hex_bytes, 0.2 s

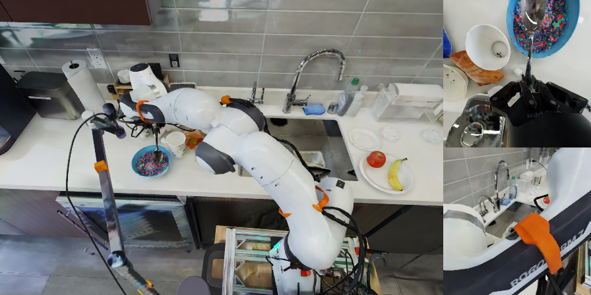R -307 851 772, -2 100 0, -98 -2 -18, 23. Camera 1131, 0 78 62, 100 0 0

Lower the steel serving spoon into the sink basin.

85E6C372C810824728FFF
